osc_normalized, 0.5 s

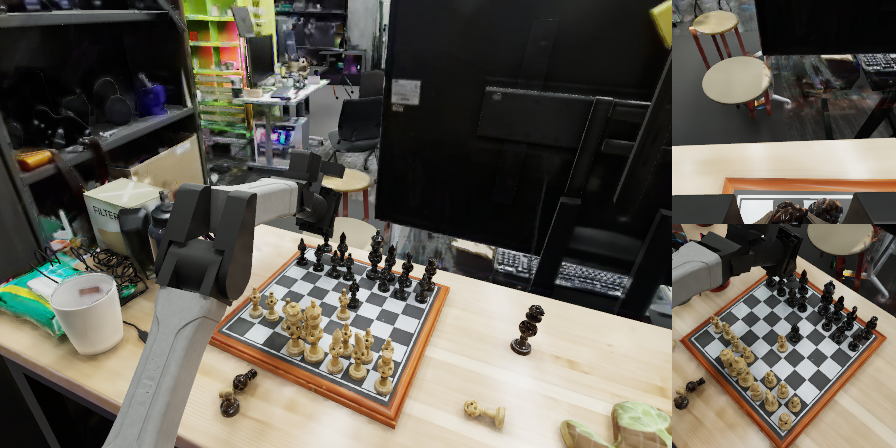R 649 67 100, 83 -3 -56, -4 -100 0, 22. Camera -73 -256 566, 81 33 -49, 39 -92 3

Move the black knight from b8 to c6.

[-0.118, -0.023, 0.508, 0.012, -0.062, 0.014, 0.56]
